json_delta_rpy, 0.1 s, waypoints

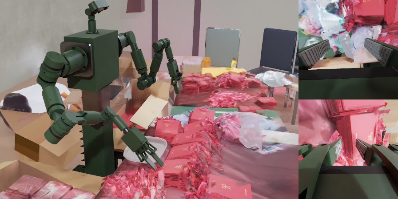R 499 -333 67, 73 -5 -68, 66 -19 72, 39. L 395 429 180, 29 -1 -96, -1 -100 1, 85. Camera 947 -1676 918, -32 88 -34, 94 34 0

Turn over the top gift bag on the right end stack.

{"right": {"position": {"x": 7.1, "y": -1.8, "z": 1.9}, "rotation": {"roll": -1.6, "pitch": -8.0, "yaw": 1.1}, "grip": 0.48}}
